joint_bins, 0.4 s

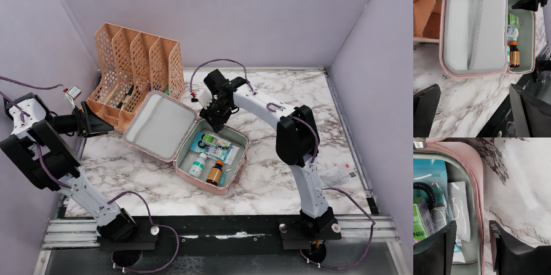R joints 37 131 113 -55 -9 -25, 385 -5 74, 14 31 -94, 88 -47 -3, 36. L joints 39 112 90 -88 65 54, 310 379 182, 44 -80 -41, -28 -56 78, 79. Camera -114 44 854, 49 -1 -87, -1 -100 0

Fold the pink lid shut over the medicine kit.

118 109 142 94 136 150 128 128 128 128 128 128 128 226
